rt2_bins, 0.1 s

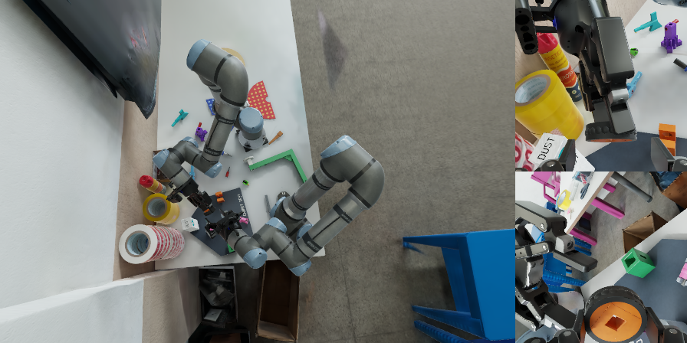R 347 13 213, -27 82 -50, 55 -29 -78, 56. L 336 46 234, 32 -76 -57, -94 -18 -28, 70. Camera 219 244 1429, -11 -24 -96, -91 42 0

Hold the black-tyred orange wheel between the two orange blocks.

0 128 128 128 128 128 128 208 129 127 127 128 128 127 50
